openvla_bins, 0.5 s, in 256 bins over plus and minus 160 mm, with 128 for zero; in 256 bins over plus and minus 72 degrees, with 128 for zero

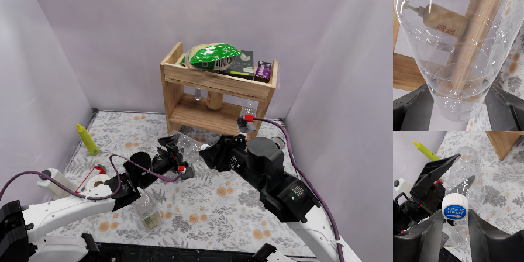R 32 58 592, -58 -44 69, 74 8 67, 29. L -55 46 714, 72 -48 49, 24 85 48, 54. Camera 866, 3 -66 -75

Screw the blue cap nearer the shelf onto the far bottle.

129 127 129 83 111 184 0 129 128 128 128 128 128 40
